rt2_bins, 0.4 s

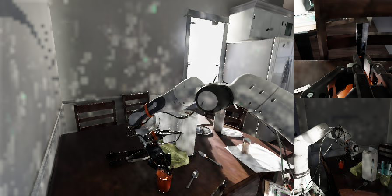R 462 64 114, -85 40 -34, 42 91 0, 13. Camera 200 573 604, 59 -77 -23, -79 -61 1

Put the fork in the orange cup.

0 128 128 128 128 128 128 254
